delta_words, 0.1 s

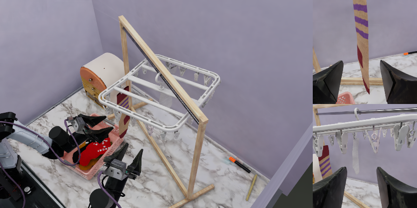R -73 900 569, 36 -42 83, 92 0 -40, 49. L -206 1087 819, 80 -35 49, 53 1 -85, 63. Camera 1371, 0 76 65, 100 0 0

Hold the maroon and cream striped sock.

R open 1 L up 6 ccw 1 open 1
